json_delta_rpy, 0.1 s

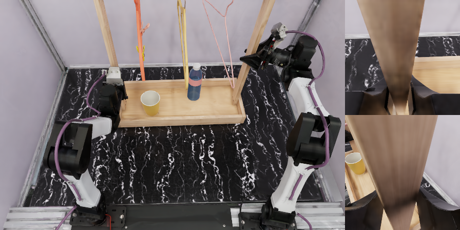R 542 -221 305, 46 89 0, 89 -46 0, 45. L 507 281 155, 99 5 -11, 5 -100 -2, 17. Camera -148 18 946, 54 3 -84, 4 -100 -1

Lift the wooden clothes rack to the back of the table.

{"right": {"position": {"x": 0.0, "y": 0.1, "z": -2.2}, "grip": 0.03}, "left": {"position": {"x": 0.0, "y": 0.0, "z": -2.4}, "rotation": {"roll": -0.1, "pitch": 0.2, "yaw": 0.1}, "grip": 0.00}}
